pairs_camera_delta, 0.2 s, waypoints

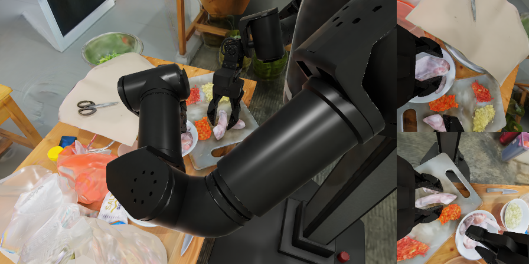R 75 -22 898, -13 85 51, -93 -28 23, 44. L -104 4 864, -18 29 94, 97 -8 21, 60. Camera 715, 0 -62 -78

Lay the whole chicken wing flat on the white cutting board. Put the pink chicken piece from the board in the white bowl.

R: position x=+0 y=+1 z=+2 rotation rx=-0.1 ry=+0.1 rz=+0.1 grip=-9 | L: position x=-1 y=+4 z=+2 rotation rx=-0.5 ry=+0.0 rz=+0.0 grip=-9
